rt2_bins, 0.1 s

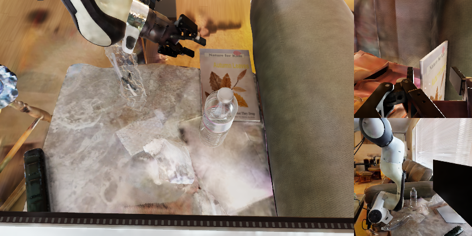R 293 231 24, 9 86 -50, 6 49 87, 55. Camera 806 152 575, -46 2 -89, 4 100 0

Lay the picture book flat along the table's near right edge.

0 128 130 127 128 128 128 97
